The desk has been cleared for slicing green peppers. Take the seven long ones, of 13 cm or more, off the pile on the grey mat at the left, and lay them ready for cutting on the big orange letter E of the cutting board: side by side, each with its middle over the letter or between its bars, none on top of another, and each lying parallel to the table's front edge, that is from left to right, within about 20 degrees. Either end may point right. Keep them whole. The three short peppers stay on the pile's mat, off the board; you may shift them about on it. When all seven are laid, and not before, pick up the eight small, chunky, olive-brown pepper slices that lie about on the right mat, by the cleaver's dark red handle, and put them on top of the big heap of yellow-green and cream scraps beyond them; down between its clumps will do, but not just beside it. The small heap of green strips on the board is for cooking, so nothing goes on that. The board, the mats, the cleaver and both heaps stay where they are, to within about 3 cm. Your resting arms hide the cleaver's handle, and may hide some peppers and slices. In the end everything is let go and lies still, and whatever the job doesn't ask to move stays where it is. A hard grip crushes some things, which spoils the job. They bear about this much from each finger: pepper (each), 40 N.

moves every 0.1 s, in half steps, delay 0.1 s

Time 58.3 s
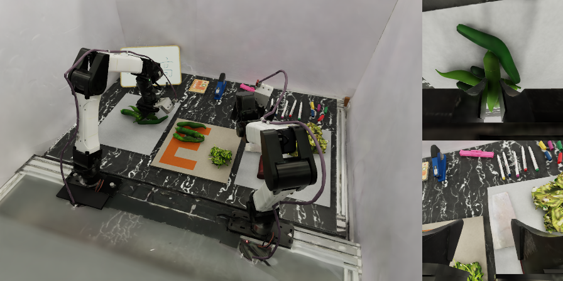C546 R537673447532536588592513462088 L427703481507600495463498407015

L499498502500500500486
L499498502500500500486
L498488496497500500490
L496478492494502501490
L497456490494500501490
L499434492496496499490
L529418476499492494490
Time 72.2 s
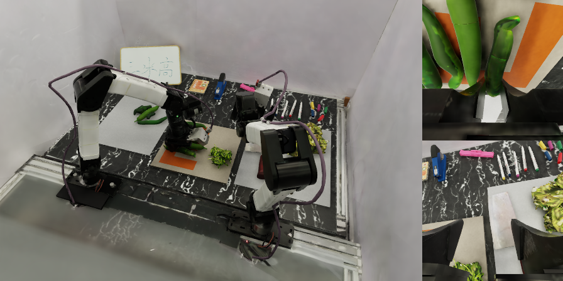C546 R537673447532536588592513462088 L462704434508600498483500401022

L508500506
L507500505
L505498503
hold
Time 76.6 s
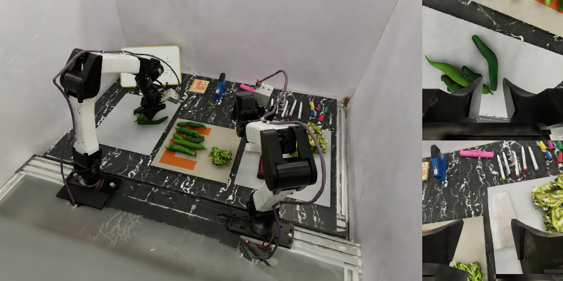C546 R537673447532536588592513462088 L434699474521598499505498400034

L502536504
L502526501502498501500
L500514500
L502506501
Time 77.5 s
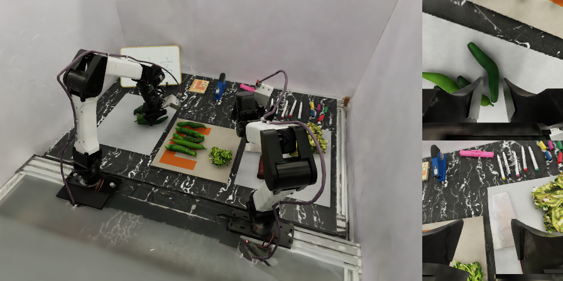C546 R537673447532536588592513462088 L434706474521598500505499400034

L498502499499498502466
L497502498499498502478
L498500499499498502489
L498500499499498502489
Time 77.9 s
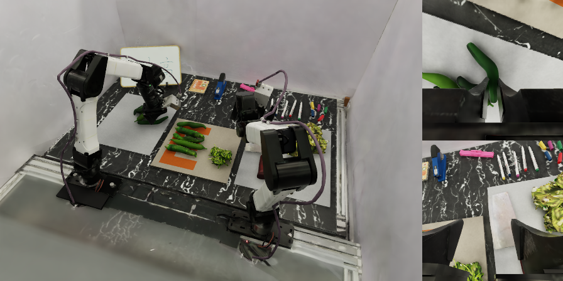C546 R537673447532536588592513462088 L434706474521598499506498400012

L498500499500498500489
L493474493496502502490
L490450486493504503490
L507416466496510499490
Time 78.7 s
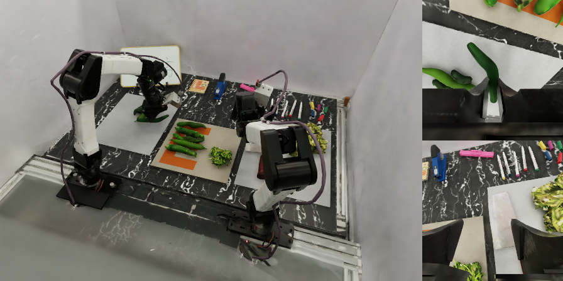C546 R537673447532536588592513462088 L441694464520598497495498400012

L588476351503540492490
L587486356500538493490
L592484362502538490490
L594484378505534486490
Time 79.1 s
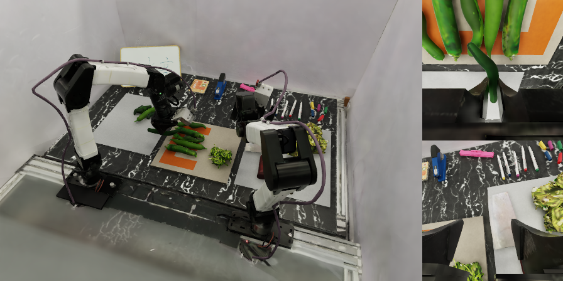C546 R537673447532536588592513462088 L455693439518598490470496405012

L590488387504532483490
L569506424504522483490
L549528454503514485490
L525538481502504490490
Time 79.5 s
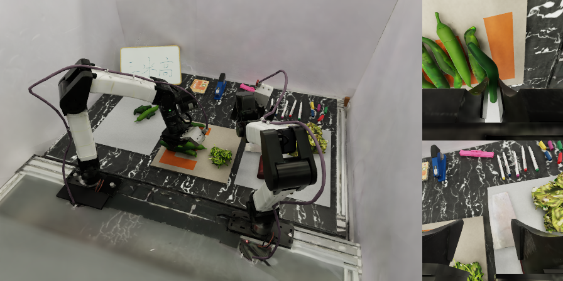C546 R537673447532536588592513462088 L466696423519597488454498411012

L515538496501500491490
L514532500502500494490
L513526502502500494490
L513520502
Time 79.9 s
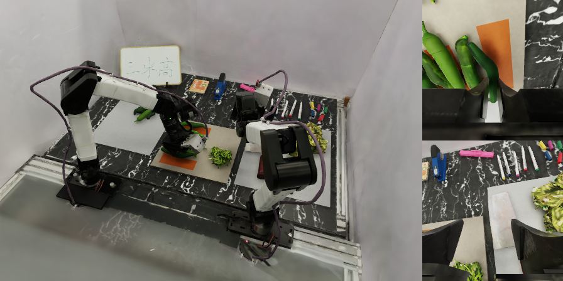C546 R537673447532536588592513462088 L465701423520597488455498411012

L509516501501502496490
L507508500
L509504501
L507500500
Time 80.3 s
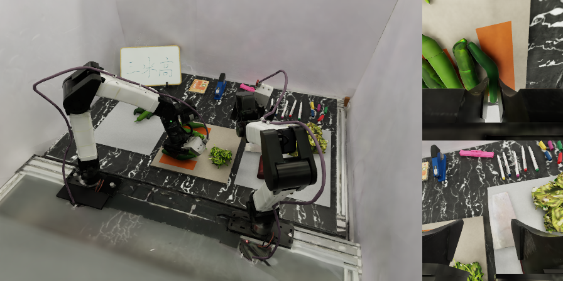C546 R537673447532536588592513462088 L466704423520597488456498410012

L507500500
L507500500
L506500499
L506500499
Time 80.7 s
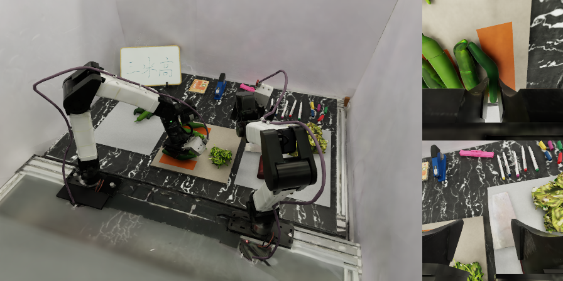C546 R537673447532536588592513462088 L466704423521597488456499410012

hold
hold
hold
hold
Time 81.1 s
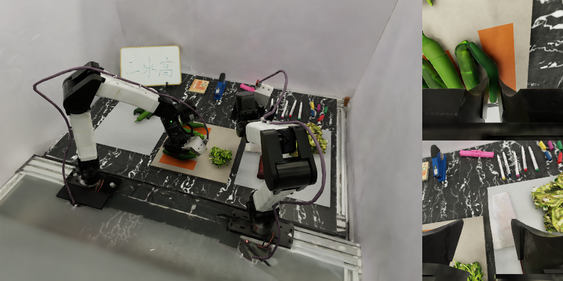C546 R537673447532536588592513462088 L466704423521597488456499410012

hold
L501498498500502500514
L501498498500502500513
L500498497500502500512
hold
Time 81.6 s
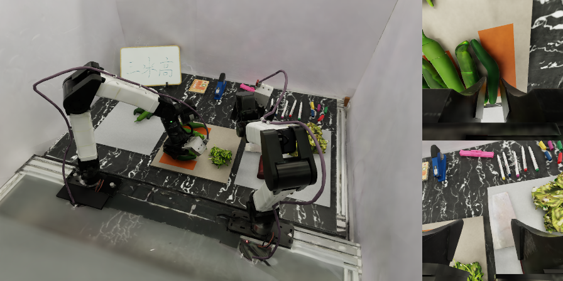C546 R537673447532536588592513462088 L467704423521597489455499411023

hold
hold
hold
L490474498498498503500
L479448495497496508500
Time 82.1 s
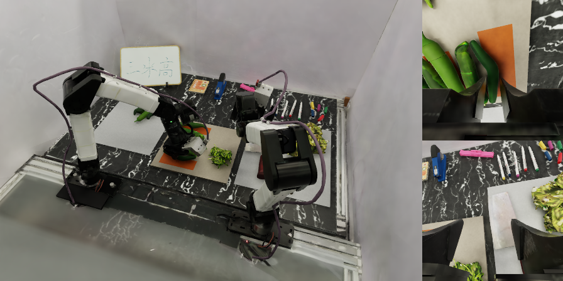C546 R537673447532536588592513462088 L466704423521597488455499411023

L464420526498476506500
L458396559500456500500
L440410599503428495500
L419438629504408498500
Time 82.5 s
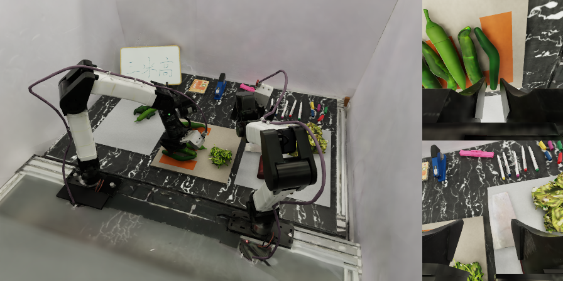C546 R537673447532536588592513462088 L462694429522597490467498406023

L403468634503400502500
L397482635501398506500
L398482634502398504500
L399482637504398505500
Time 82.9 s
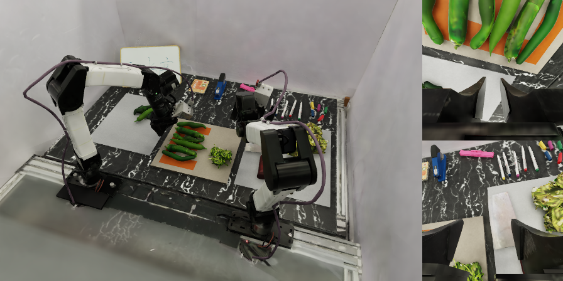C546 R537673447532536588592513462088 L446691449523597500516496401023

L402484639503398507500
L400490638500396507500
L404496633498402506506
L407496625501406506506
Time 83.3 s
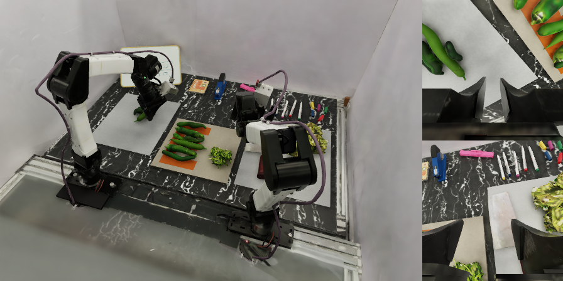C546 R537673447532536588592513462088 L431690471520597511561497421025

L426510605502426504500
L440526585502440504500
L461534551501462506500
L477532533502476504500
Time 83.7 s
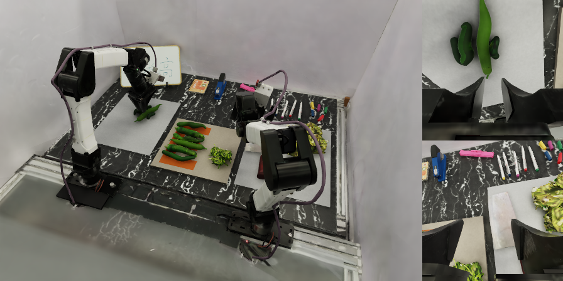C546 R537673447532536588592513462088 L422693482515598514581496441029

L487514525507486505500
L488504521508488503500
L487504515505490503500
L486504512504490505500
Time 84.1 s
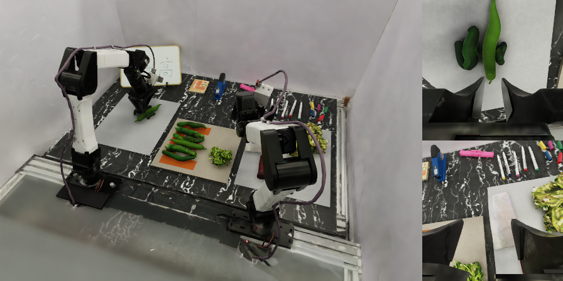C546 R537673447532536588592513462088 L422696484514598515583496444029

L485504511504490505500
L485504511504490505500
L486504510502492504500
L488504506500494503500
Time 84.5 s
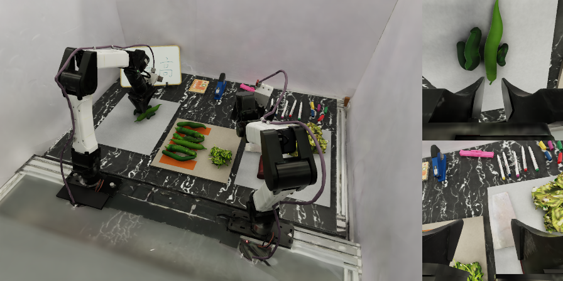C546 R537673447532536588592513462088 L421696485513598517584498446029

L493504503
hold
hold
hold
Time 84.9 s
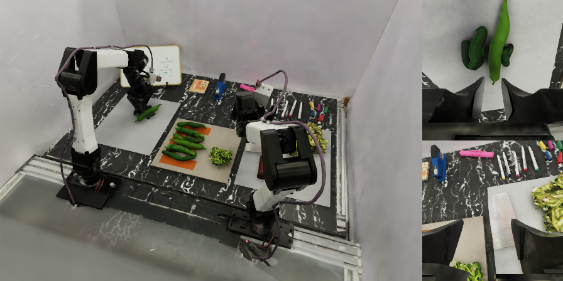C546 R537673447532536588592513462088 L420696485512598517585498448029

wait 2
L504518505503500500500
L506536509506500499500
L505548506
L505550503501502498500
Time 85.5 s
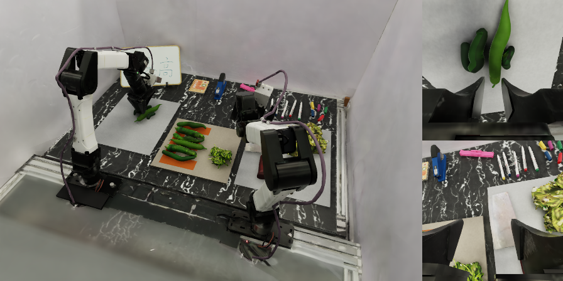C546 R537673447532536588592513462088 L420699485512598517586499448029

L505536503500502500500
L503524502
L503512502
L503506500
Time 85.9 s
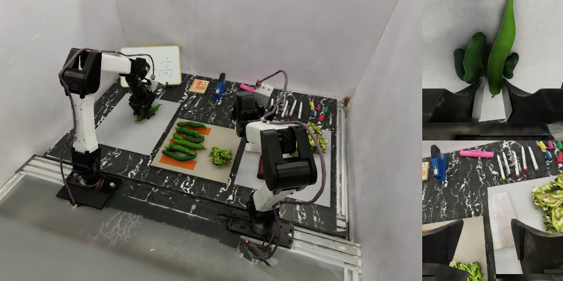C546 R537673447532536588592513462088 L420706485512598516586498448029

hold
hold
hold
hold
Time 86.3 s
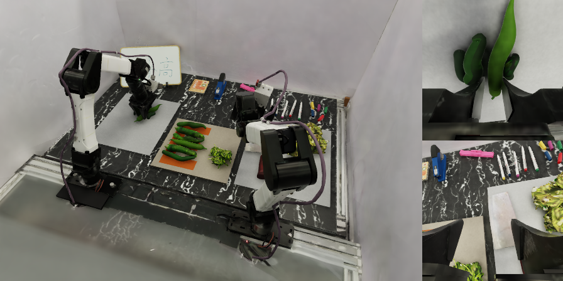C546 R537673447532536588592513462088 L420706485512598517586499448029

hold
hold
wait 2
L500498500500500500471
L500498500500500500471
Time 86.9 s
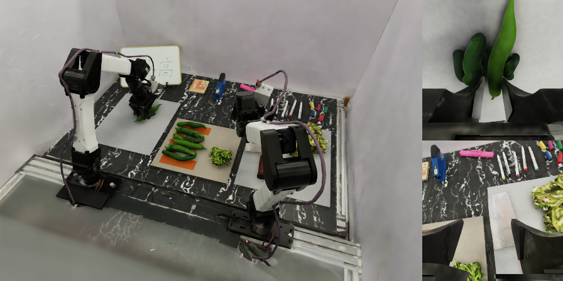C546 R537673447532536588592513462088 L420706485512598517586499448019

L500498500500500500481
L501498498500500500485
L501498498500500500485
L501498498500500500485
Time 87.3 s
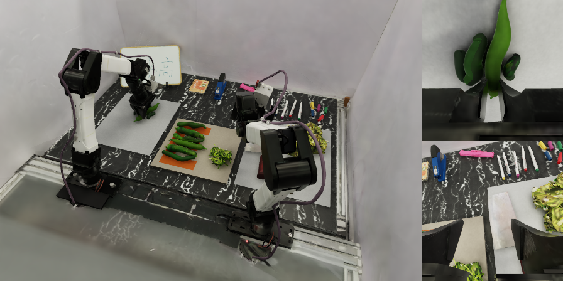C546 R537673447532536588592513462088 L420706485511598517586499448015

L496474492497500500490
L494450484493502503490
L508418464494518501490
L526388450501534498490
L552400416508556496490
L574420388510572493490
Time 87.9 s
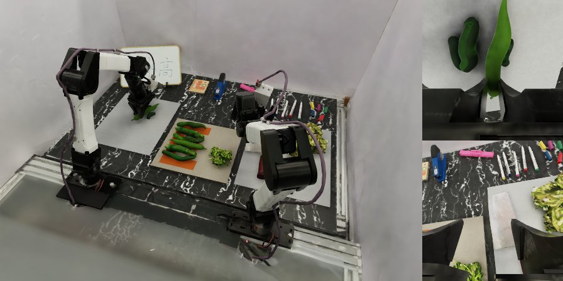C546 R537673447532536588592513462088 L421697479511599513580499440015

L580458358505582493490
L575484345500582497490
L570492346497582498490
L569490350500580497490
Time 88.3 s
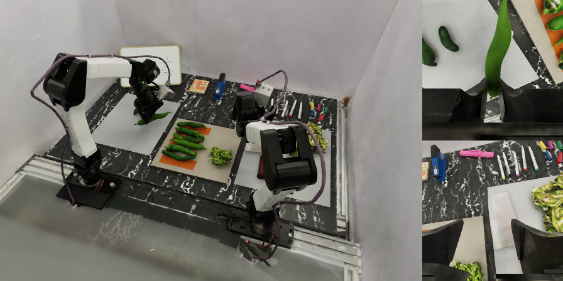C546 R537673447532536588592513462088 L434693456516598509549499413015

L572486353501580496490
L572488353499578494490
L570494366500572493490
L565500377500566493490
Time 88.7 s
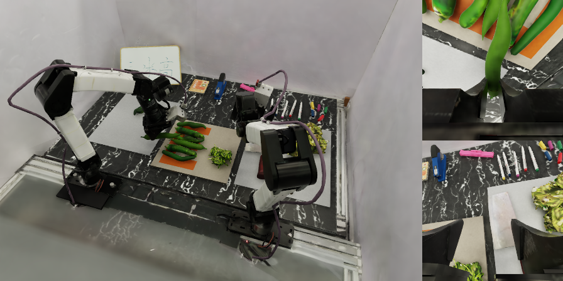C546 R537673447532536588592513462088 L445693436519598502513500401015

L547520416500546493490
L539538449501530491490
L522544479501514491490
L515542496500506493490
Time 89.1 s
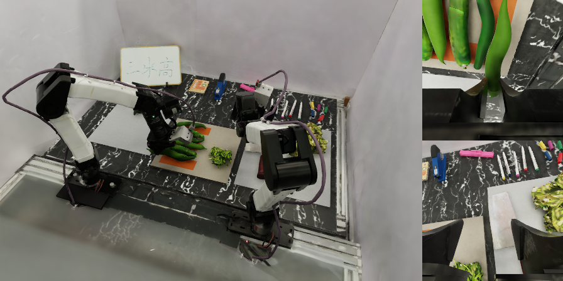C546 R537673447532536588592513462088 L451697422519598497488499401015

L514534500499504494490
L514530500499504494490
L511524498498504496490
L508520496
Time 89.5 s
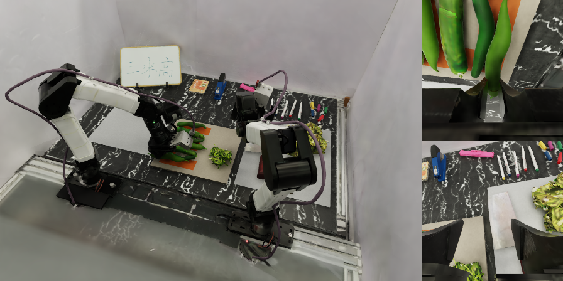C546 R537673447532536588592513462088 L450702422519598497488500401015

L508514496
L508508496
L508504496
L508504496
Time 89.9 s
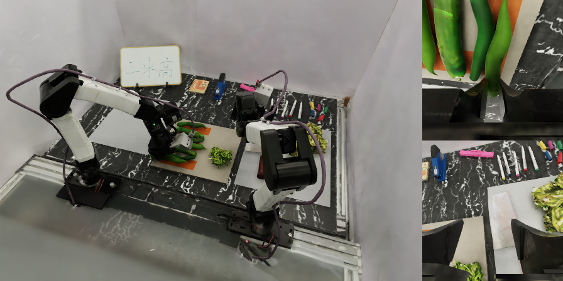C546 R537673447532536588592513462088 L451704422520598497488500401015

L506504495
L505504496
L505504496
L502502497
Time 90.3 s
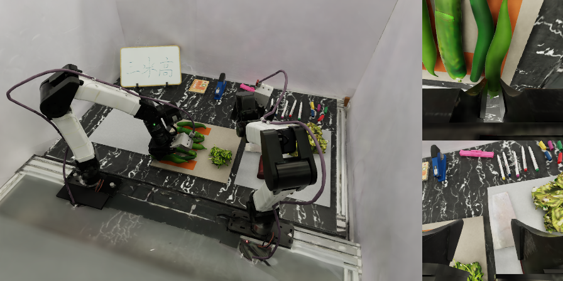C546 R537673447532536588592513462088 L451704422521598497487499401015

hold
hold
hold
hold
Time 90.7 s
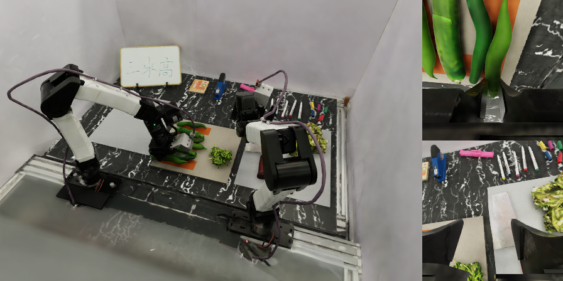C546 R537673447532536588592513462088 L451704421521598496486499401015

L500500500500500503514
L500500500500500503513
L500500500500500503512
hold
hold
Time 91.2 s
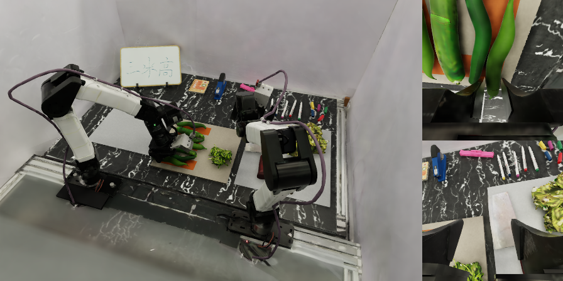C546 R537673447532536588592513462088 L451705421520598495486498401027

hold
L500496503
L491470499498500503500
L480444493495500507500
R502522480483492507500 L482402502496496499500
R503544458462482515500 L480372511495492489500
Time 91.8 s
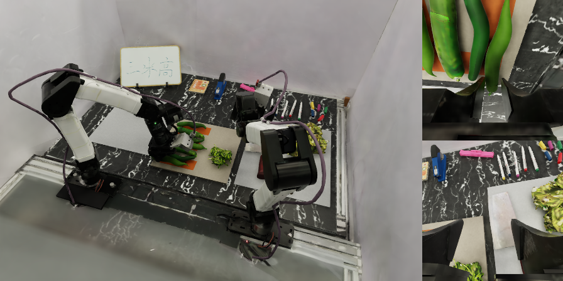C546 R537674447531537588592513462088 L451700421517598494486496401027

R531550429440474526486 L466370545499476467500
R556540407426470536486 L447386575497462452500
R584528388410468537478 L423426588500452448500
R592532369397462535487 L420454586501454450500
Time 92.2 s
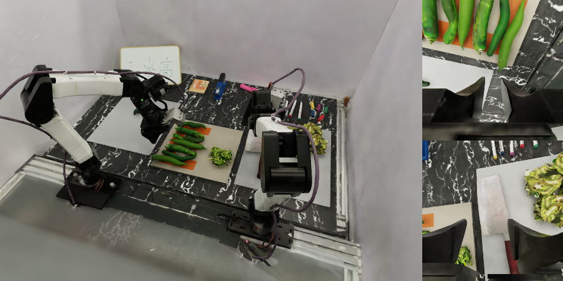C546 R550677438521563575592514462072 L445680433538592503506500400027

R593546355382456529479 L433482563502464460500
R591558344372452525487 L451488556505470465500
R579570360384454519481 L474490540507480473500
R575572384401458511489 L484492530508486479500
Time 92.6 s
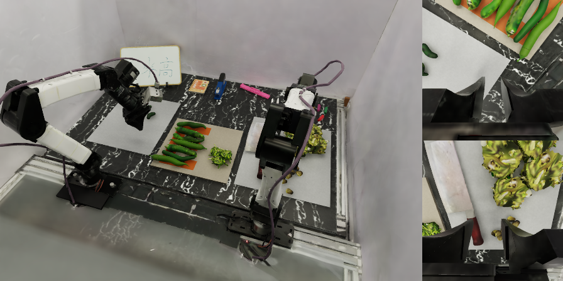C546 R569681426510591541594505466050 L433679442548587512527498404027

R548576419434468507492 L496494517507494483500
R530578448459480503500 L503496510506500487500
R509560463478488504500 L507496505505502489500
R497548469485494504500 L507494505504502491500
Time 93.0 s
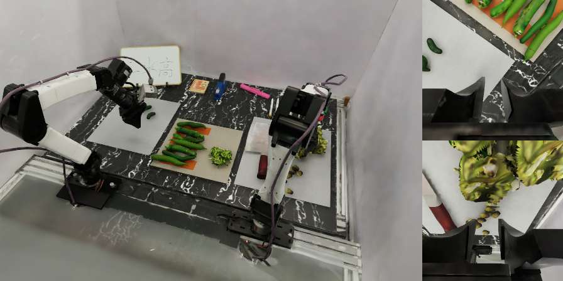C546 R577694417503599511598499479041 L431678444551585515532497405027

R497532473489498505500 L507494505506502492500
R498522479492500504500 L505496506506502492500
R498514479492500504500 L505496503505502493500
R498512479492500504500 L503498502
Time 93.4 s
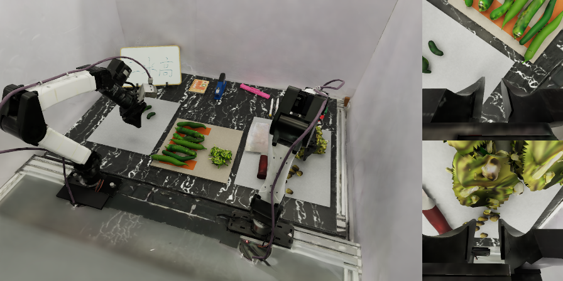C546 R577696417503599510598499480041 L431678444553583516531498405027

R496512478491500506500 L503498502
R496512478491500506500
R495510479492500504500
R493508483492500504500
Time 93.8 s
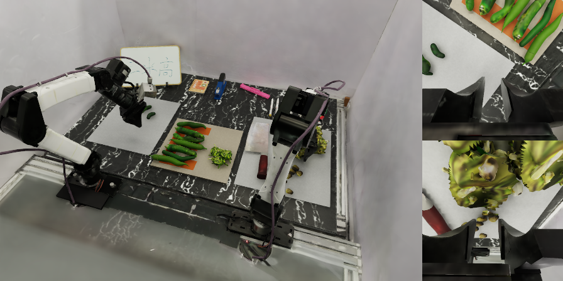C546 R578697416502600509598499480041 L432678445555582516530498405027

R494502488495500504500
R496500492
R498498496
hold
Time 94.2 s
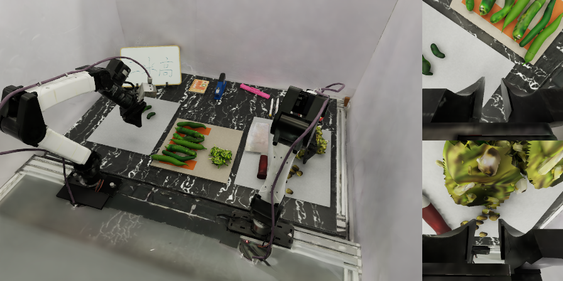C546 R577698414501600506598500480041 L432678445555582516530499405027

hold
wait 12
R504518508502498497500
R508536513505498493500
R506548509503498495500
